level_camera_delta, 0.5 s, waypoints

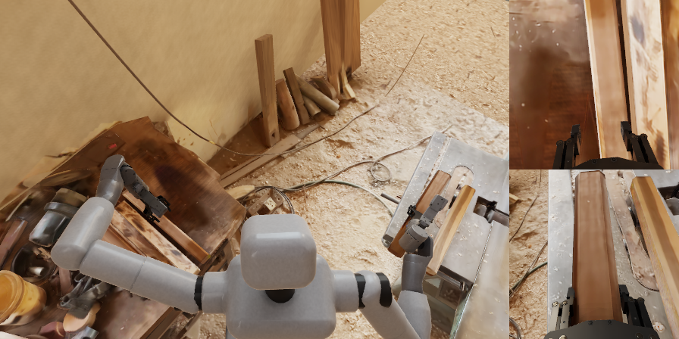R 645 1142 496, 54 57 63, 76 0 -65, 53. L -378 1082 470, 29 94 -19, -65 5 -76, 51. Camera 1194, -2 85 53, 100 2 0

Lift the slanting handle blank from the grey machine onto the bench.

R490489509500498499459 L500500500500500500499
